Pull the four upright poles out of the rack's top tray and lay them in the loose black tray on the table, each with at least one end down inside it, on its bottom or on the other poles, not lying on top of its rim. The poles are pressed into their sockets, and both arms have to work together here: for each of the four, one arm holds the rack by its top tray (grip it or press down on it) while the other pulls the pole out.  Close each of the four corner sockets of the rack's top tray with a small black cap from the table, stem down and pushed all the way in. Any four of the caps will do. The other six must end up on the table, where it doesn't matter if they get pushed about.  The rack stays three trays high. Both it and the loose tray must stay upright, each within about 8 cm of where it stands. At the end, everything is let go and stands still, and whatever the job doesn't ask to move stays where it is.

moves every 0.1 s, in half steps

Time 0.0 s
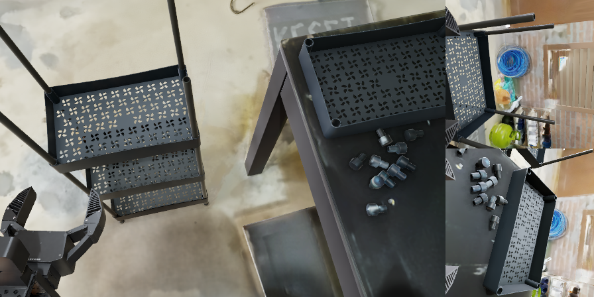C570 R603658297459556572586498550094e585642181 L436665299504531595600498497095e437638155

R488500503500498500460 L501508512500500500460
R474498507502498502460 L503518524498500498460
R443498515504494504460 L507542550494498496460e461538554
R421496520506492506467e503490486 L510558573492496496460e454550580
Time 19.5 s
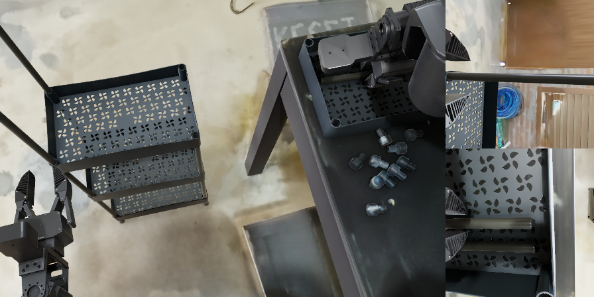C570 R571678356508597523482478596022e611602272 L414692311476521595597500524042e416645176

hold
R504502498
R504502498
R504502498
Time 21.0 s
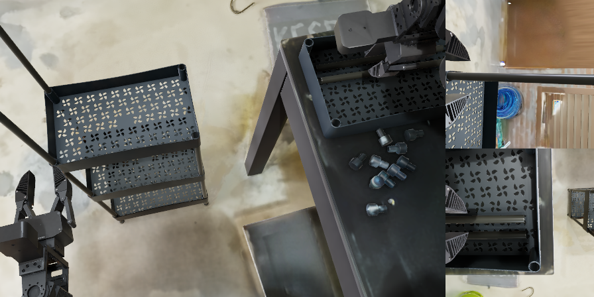C570 R566662353491597524483475595025e617597267 L414692311476521595597500524042e416645176

R427446482511496563510
R409464477510502569508
R399478481510508569500e525526451
R387504478509520565500e510542462
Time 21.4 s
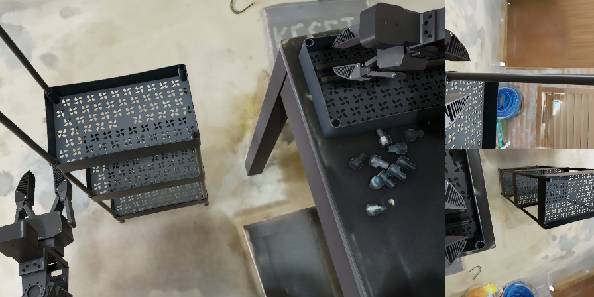C570 R546655350448579534504463593034e623599258 L414692311476521595597500524042e416645176

R379520479507530562500
R379542477501538552500
R379552481498544544500
R381566484494548536500
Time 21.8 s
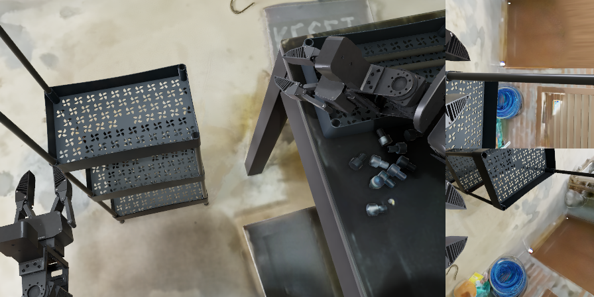C570 R526661349437558552540467586034e621610255 L414692311476521595597500524042e416645176

R384572488490552530500e414632499
R388580492487556525500e384644492
R392582494485558523500
R402590499483560519500
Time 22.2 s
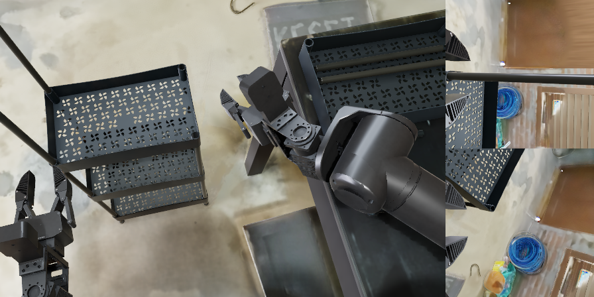C570 R502679349457552574580484558034e595639254 L414692311476521595597500524042e416645176

R404594501481562517500
R418586502481554515500
R432576502485544513500
R460554506490532507500
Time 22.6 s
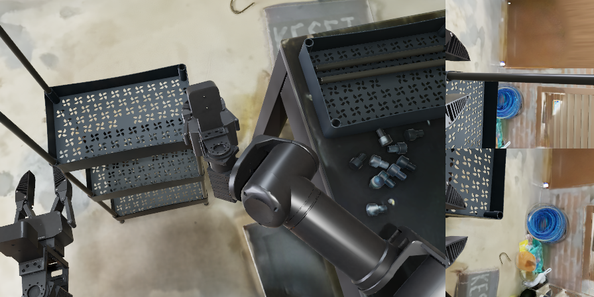C570 R487695349479557579596498527034e567651250 L414692311476521595597500524042e416645176

R470540500492520506500
R490516505498512502500
R496506502
Re506498506
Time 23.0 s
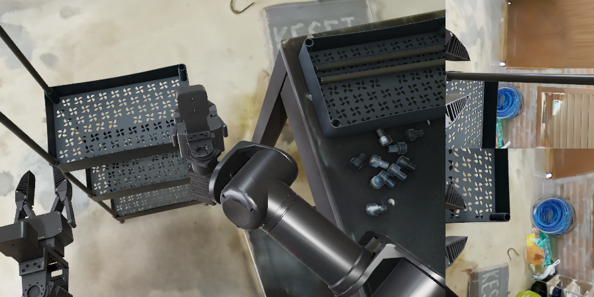C570 R485699349484559579598499520034e559652249 L414692311476521595597500524042e416645176

Re506496508
R500496504
R500496502
R498496502
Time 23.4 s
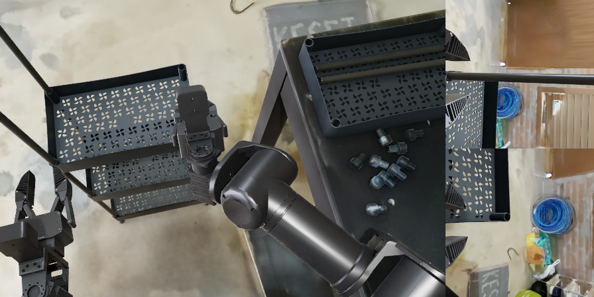C570 R485699349484559579598499520034e560652249 L414692311476521595597500524042e416645176

hold
hold
hold
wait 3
R500512504 L497500510
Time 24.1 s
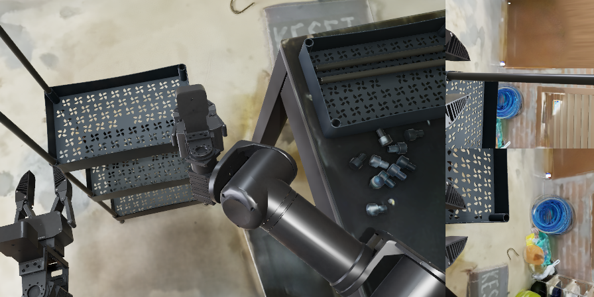C570 R484699350484558580598499520034e560652250 L414692311476521595597500524042e416645177

R500524508 L495500522
R499540514 L488502541
R497550518e491490524 L481510551
R499546516e493488528 L482510545
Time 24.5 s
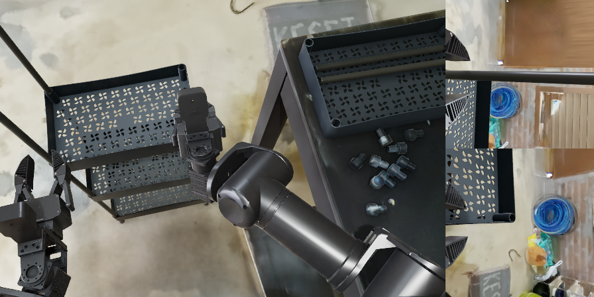C570 R484706353484558580598500520034e558651252 L412691320477520595597500524042e416648182

R501536514 L486510531
R502520508500500498466 L491512516496500502460
R498508502500500500466 L494510506498500502460
R498500500500500500476e507494512 L496508500498500500468
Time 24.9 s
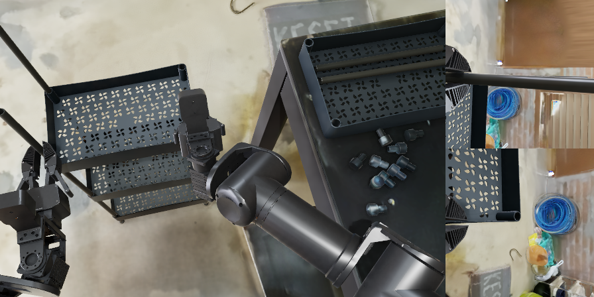C570 R484710354484559580598499520004e557650254 L411691323476520595597500524013e416649185

R498500500500500500494e507494512 L496510498498500500488
L498508496498500500489
L498508496498500500489
L498508496
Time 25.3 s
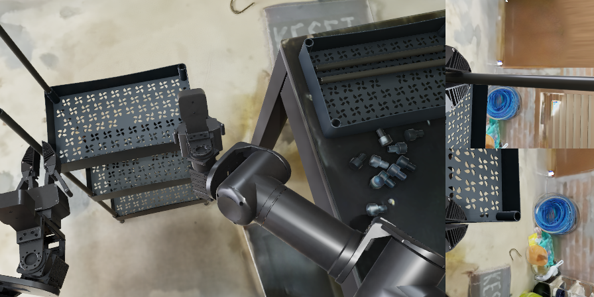C570 R484710354484558580598499520003e557649255 L411691323476520595597500524012e416649185

L498508496
L498508496
L498508496
L500508498
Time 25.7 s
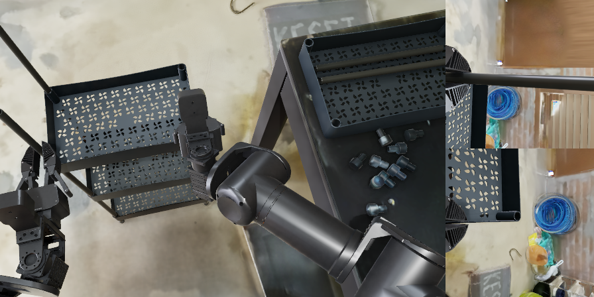C570 R484710354484558580598499520003e557649255 L411691323476520595597500524012e415649185

L500506498
L500506498
L500506498
L500506498
L500506498
L500506498
L500506498
L500506498
L500506498
L500494498
L500480498
L500458498
Re509492515 L500434502
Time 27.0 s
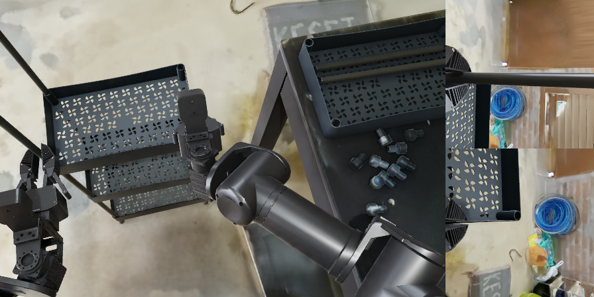C570 R483710354484558580598499520003e557649255 L411691322476524594597501524012e414648184

Re511490517 L504418508506502500490
L509418513508502500490
L535430522510506501490
L560436533510512501490
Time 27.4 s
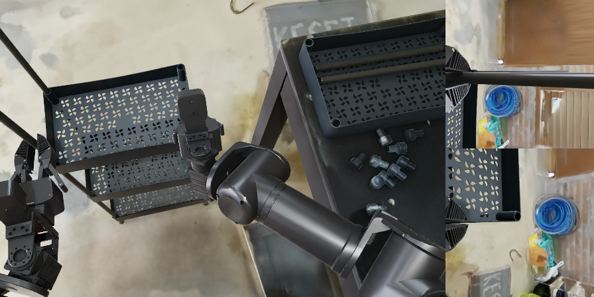C570 R483710354484559579598499520003e559648257 L415680323479523595598501522012e411646184

R502498500500500500538 L594444545510516499490
R502498500500500500538e513490517 L613448554512520499490
R502484496500500500532e521490517 L627456559512524497490
R502470492500498498514 L625464561510524499490e537530556
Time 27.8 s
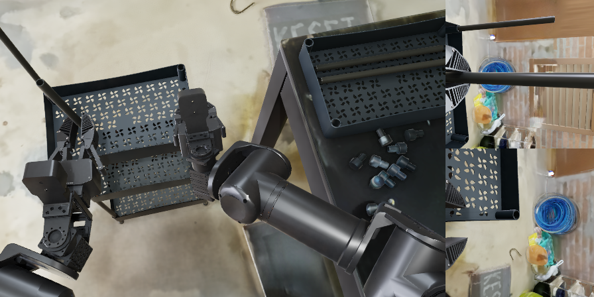C570 R484709354484559580598499520037e560647259 L434675331491520598600499509012e413649190

R503448480502494502500 L623478559506526500490e537528558
R507432474504492504500 L623482559504528498490
R520410469511472511500 L603486552502530500490
R528390465519452517500 L592490547500532502490
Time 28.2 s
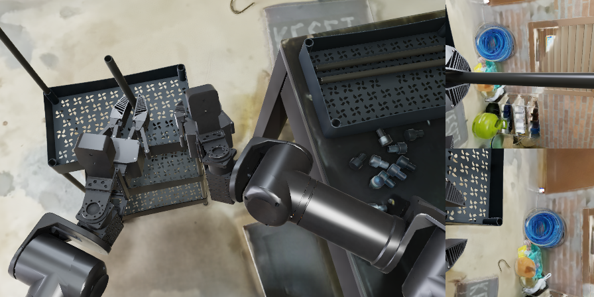C570 R486692349469552580594503535040e576644259 L461676342515521597599499485012e419653203

R536378464523444517500 L558490535500526502490
R518368457525442517500 L535488524500518502490
R490378459523454515500e579462484 L511488515502508502490
R470392464521468511500e535482490 L501484510
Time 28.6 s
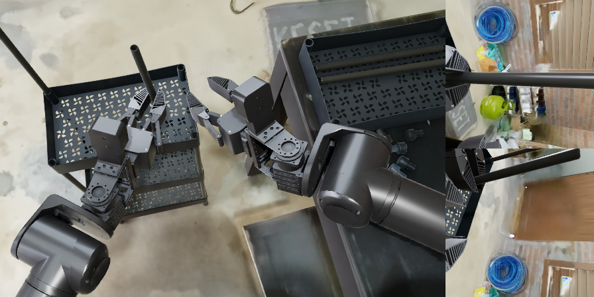C570 R488667342437534570575502566040e598635257 L468677345525523594597500474012e418653209

R440420465514482509500 L498484506
R427438472512492505500 L498482506
R431458476506496504500 L498482506
R453478483 L498484506
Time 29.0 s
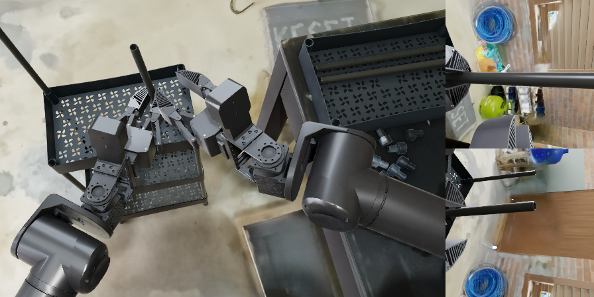C570 R476656338433526569571499570040e595637259 L468677345525523594597500474012e418653209

R478494491 L498488504
R490498491e494508496 L500490502
R498502494e498506494 L502494500
R498502494 L502494500
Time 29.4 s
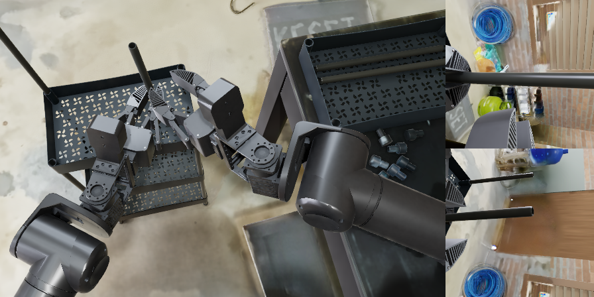C570 R475655338433526569571499570040e593638259 L468676346525522594597500474012e418653209

R498504496 L502496500
R496504494
R498502496
hold
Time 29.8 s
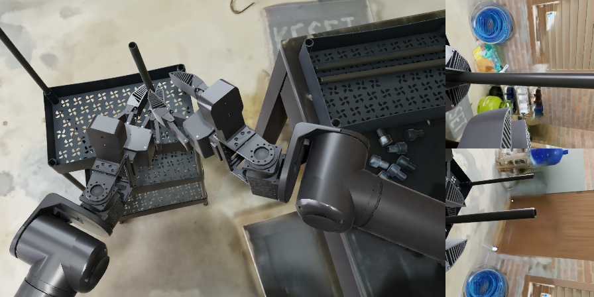C570 R474655337432527569571500570040e593638259 L468675346525522594597500474012e418653209

hold
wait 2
R492506506504500500500
R481512509508500498500
R465518520508498498500
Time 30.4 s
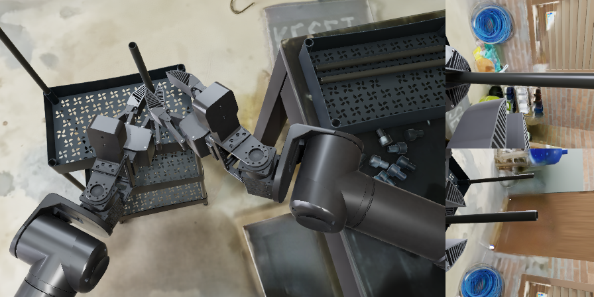C570 R472657339432524569571497570040e590639260 L468675346525522594597500474012e418653209

R456516530508498498500
R464510530
R475506523
R487502515500500500460
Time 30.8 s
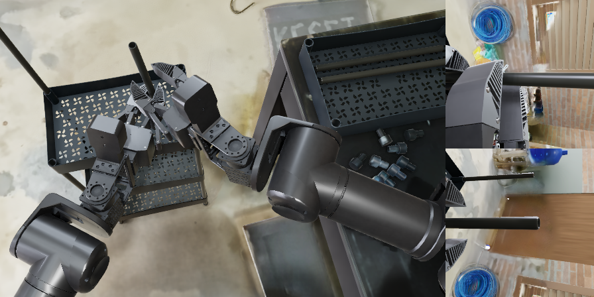C570 R466658343432523570571494571040e584640263 L468675346525522594597500474012e418653209

R494500508500500500460
R496500502500500500470
R498500500500500500489
R498500500500500500488
R498500500500500500488
L500500500500500500531
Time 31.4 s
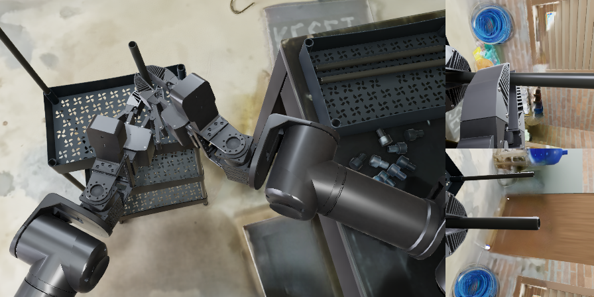C570 R465658344432523570571494571013e583640263 L468675346525522594597500475014e418653209

L500500498500500500531
L500500496500500500526
L498500496500500500510
L495500486
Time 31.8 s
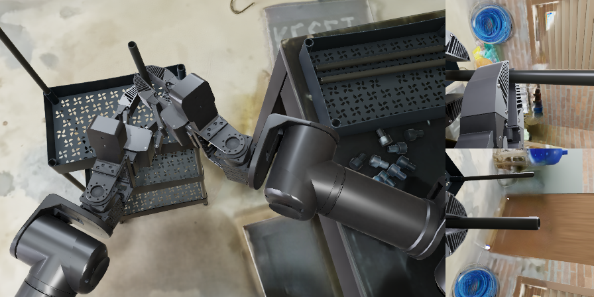C570 R465658344432523570571494571013e583640263 L468675345525521594597500474041e418653208

L491500475
R510490503500496492490 L484498457
R520482505501492486490 L481496443
R543456512503486474490 L471502452
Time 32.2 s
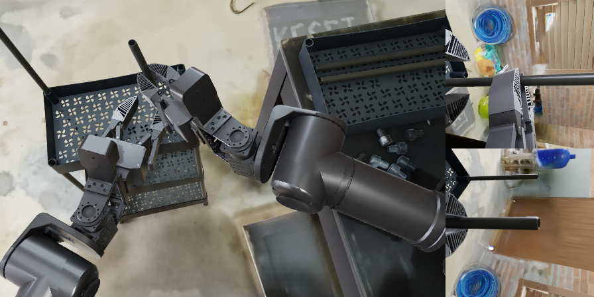C570 R467658344432527568568491573013e585638265 L466674338525521595597500474042e415651202

R561444513502480462490 L462508466498496500500
R585418523505472450490 L431518488498492498500
R597412523505468442490 L408526503498490498500
R611410528505468438490e541368552 L379542522496486500500
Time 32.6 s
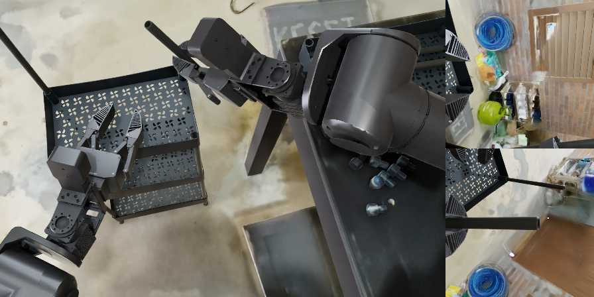C570 R483647346433552554545471584013e596617276 L455675335522520595597498478042e411649196

R613422522501468438490e532368540 L372548529494486500500
R619436520499472440490 L368548535496484502500
R625450521499474442490 L366546539498482502500e507506522
R633470517495478444490 L370548541498478502500e516512531
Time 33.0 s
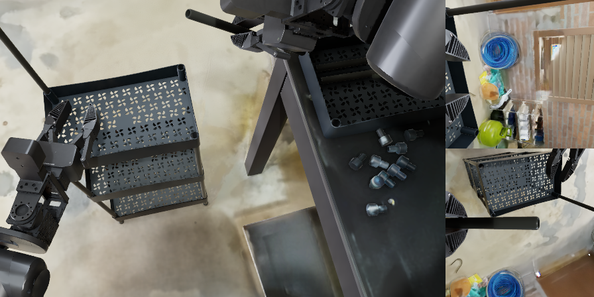C570 R509635349455581537505461592013e603589282 L428684342511522597599498489042e410649200

R635482513493482448490 L369546543498476502500
R636498509493486452490e527444479 L388538540500476502500
R638508507490490455490e525466477 L400534537500474502500
R632526501486494461490 L432526526500478502500
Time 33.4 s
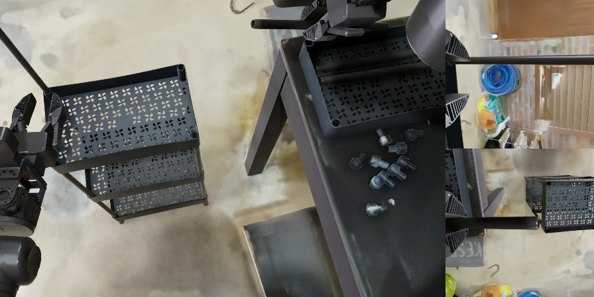C570 R536634351481594527483469594013e609577278 L408690350496521598600499505042e413651208

R632532503486496463490 L453518517500482504500
R628546499486500467490 L478512507500490502500
R624554497488502471490 L488510499
R614570494485506475490e517526485 L492510498
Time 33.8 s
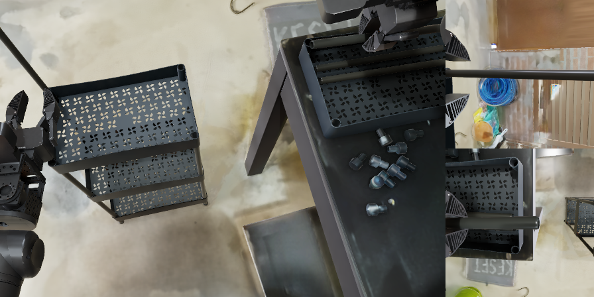C570 R561644351503598519476483596013e612576274 L405691352490521597599500510042e415652211

R606578494485508477490e513534491 L492508498
R575586490487508483490 L492508498
R551584491491506487490 L492508498
R522564493494502494490 L494508498
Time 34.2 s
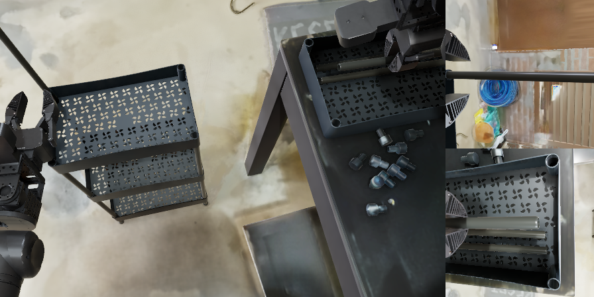C570 R574657350514598512479491597013e613581274 L404691352490521597599500511042e415652211

R508546494 L498504498
R500522498
R500510496
hold
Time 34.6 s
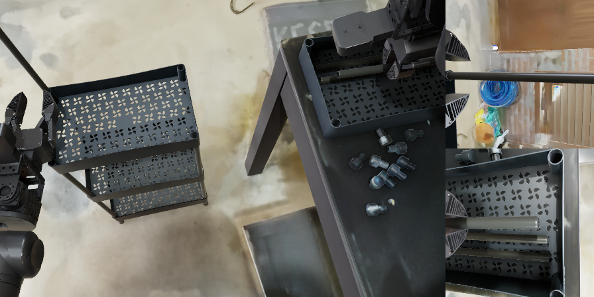C570 R575663350515598511479493598013e612583274 L404692351489521597599500511042e415652211

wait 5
R500510500
R502520500
R502536498500502498490
R500548498
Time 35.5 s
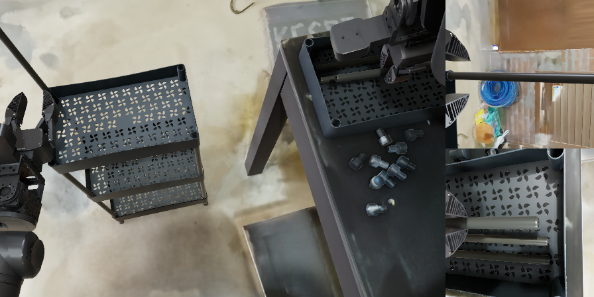C570 R576668350516598511480492598013e612585275 L404692351489521597599500511042e415652211

R498554496
R500552496
R500540496
R500530498
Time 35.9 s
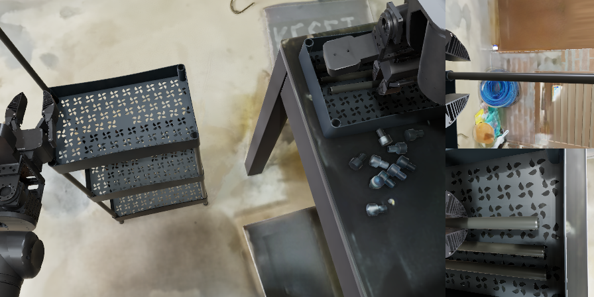C570 R576677349516598511480493598013e610588276 L404692351489521597599500511042e415652211

R500516500500500498514
R500508498500500498512
R500502500500500500510
hold
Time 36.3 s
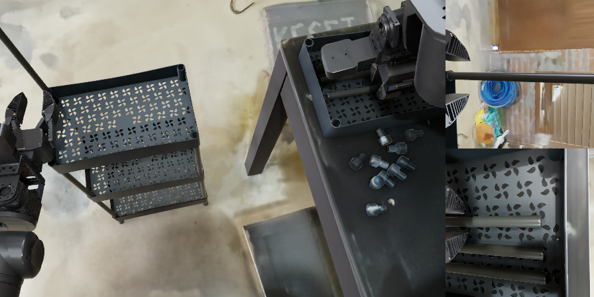C570 R576678349517598511480493598023e610589276 L404692351489521597599500511042e415652211

hold
hold
hold
R498488500
R498474498
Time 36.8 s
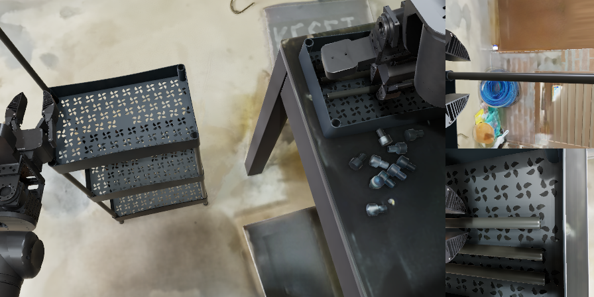C570 R575678349516598510480493598023e610589276 L404692351489521597599500511042e415652211

R496448500
R496432502
R480428503507500514500
R468434500510504529500
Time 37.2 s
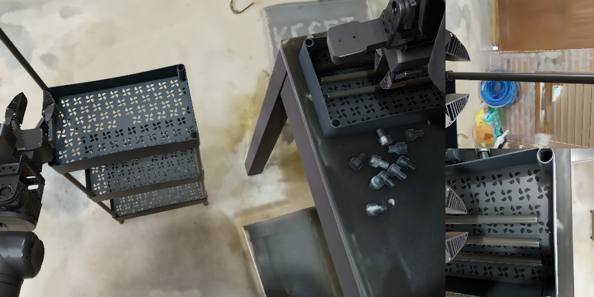C570 R573667349513599511481491598023e613585274 L404692351489521597599500511042e415652211

R436444497514510547511
R406452497517514559511
R388472492519520563509e528536461
R378486491519526563500e522546467
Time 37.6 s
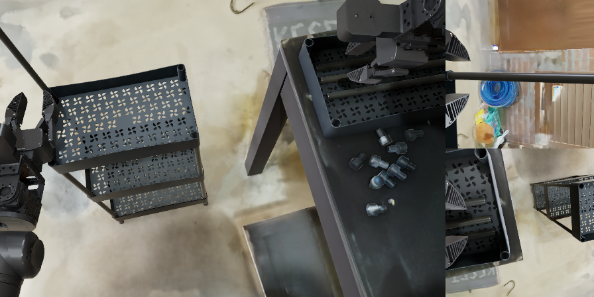C570 R553657348471592527502473596034e619588266 L404692351489521597599500511042e415652211

R373506487513530559500
R374514491511534555500
R376530489508538544500
R382542488502542538500
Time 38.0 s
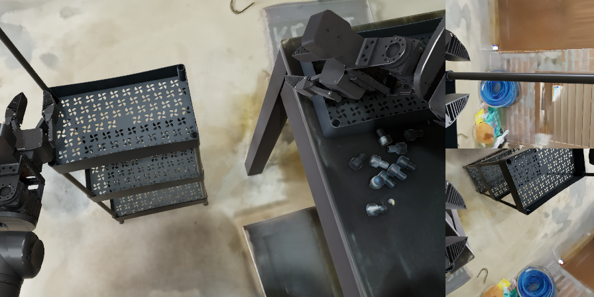C570 R531660348451576543534471589034e619597265 L404692351489521597599500511042e415652211

R384554488496544532500e441604521
R390562492493548526500e421622520
R392574492485554519500
R398582495481558515500
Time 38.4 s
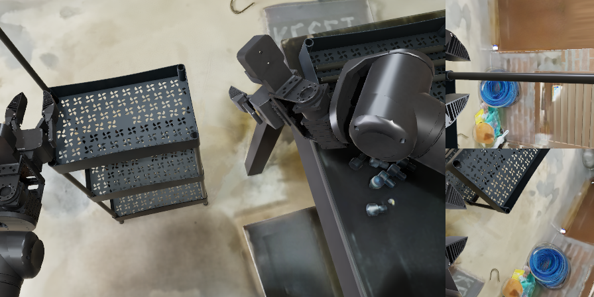C570 R506673347459569560573485567034e599622270 L404692351489521597599500511042e415652211

R402592495477560511500
R410602493472562508500
R424594496474554507500
R438586497476548503500e369546481
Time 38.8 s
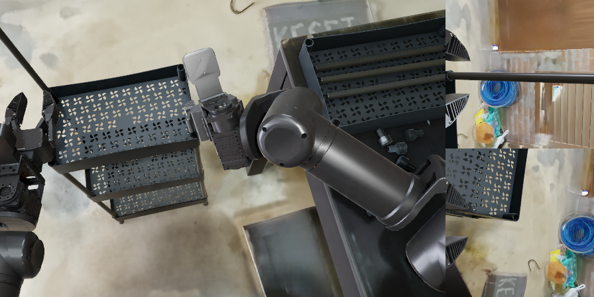C570 R489691347481578560594497534034e572638269 L404692351489521597599500511042e415652211

R464560500482534501500e409524487
R474540497488520503500
R496518504496510500500
R496506498
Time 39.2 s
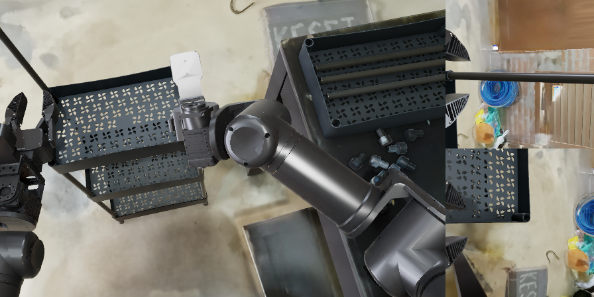C570 R485698347488582557598500521034e560641267 L404692351489521597599500511042e415652211

hold
hold
hold
R498514504 L497500512
R498526506 L495500524
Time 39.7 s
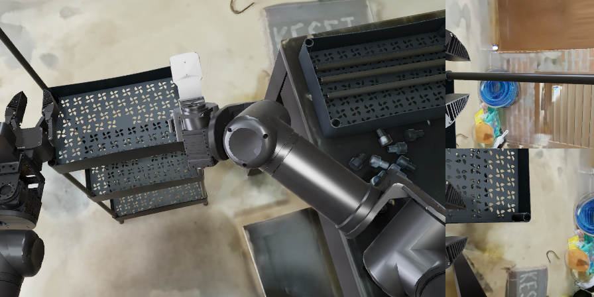C570 R485699347488582557598500521034e560641267 L404692352489521597599500511042e415652211

R499542510 L492502544
R497550514 L493506556
R499546510 L493504550
R500534508e493488514 L494504538
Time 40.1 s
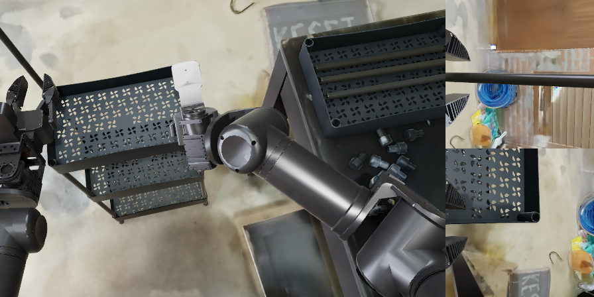C570 R484708349488582556598500521034e558641267 L403692361489521597599500511042e417651221

R500518506500502500466e499486516 L497504520498500502460
R504506508500500498466 L499504510500500502460
R504500504500500498475 L500504502500500500469
R502498504500500500494 L500504500498500500489
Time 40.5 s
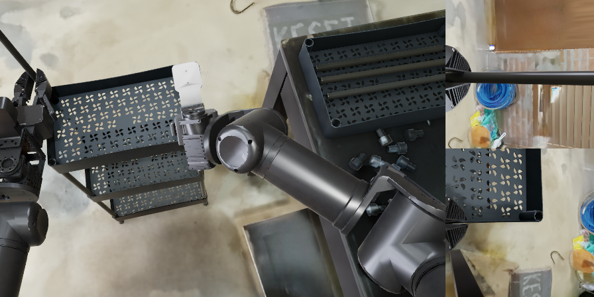C570 R484711349488582556598500521003e558639269 L402692364489520597599501511012e418651224

L500504500498500500489
L500504500498502500489
L500504498
L500504498
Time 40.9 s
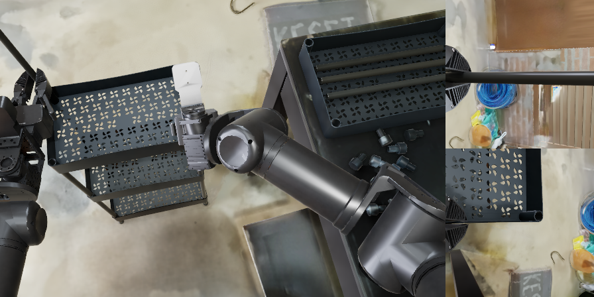C570 R484711349488582556598500521003e558639269 L402692364490521597599500511012e418651224

L500504498
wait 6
L500490500
L500476500
L502450500
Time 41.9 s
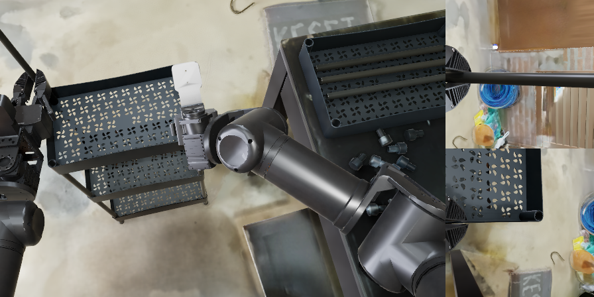C570 R484711349488582556598500521003e558639270 L402692363490524597599501511013e416650222

L502426504
L508414506508502500490
Re507490512 L510422505508504500490
Re507488514 L544438494506510498490
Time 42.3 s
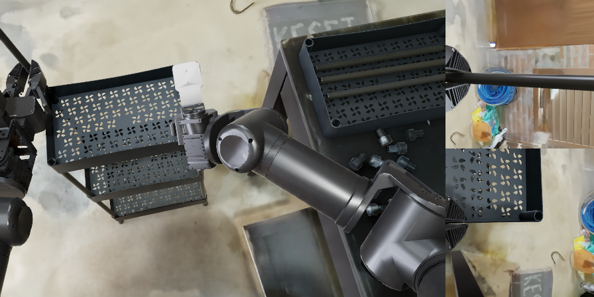C570 R484711349488582556598500520003e558639270 L404682363491523597600500509012e413650219

L573444486506514498490
R500498500500500500538 L609458476506520498490
R500498498500500500538 L628466471506522498490
R500488492500500500532 L638476467506522498490
